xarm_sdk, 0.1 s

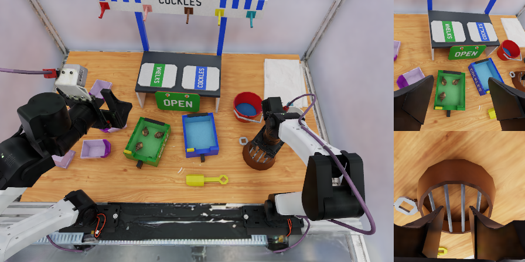R 229 -293 34, 19 -16 -97, -64 -77 0, 38. L 236 171 334, 90 -32 -28, -26 -94 24, 85. Camera -112 -39 855, 46 -1 -89, 0 -100 2
right.set_servo_cartesian([229.3, -293.5, 34.5, 180.0, -14.4, -40.0])
right.set_gripper_position(378)
left.set_servo_cartesian([235.7, 170.6, 334.3, 139.9, -68.3, 22.7])
left.set_gripper_position(850)

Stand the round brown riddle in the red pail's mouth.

right.set_servo_cartesian([231.1, -292.6, 35.4, 180.3, -14.6, -38.6])
right.set_gripper_position(375)
left.set_servo_cartesian([235.7, 170.6, 334.4, 139.9, -68.3, 22.7])
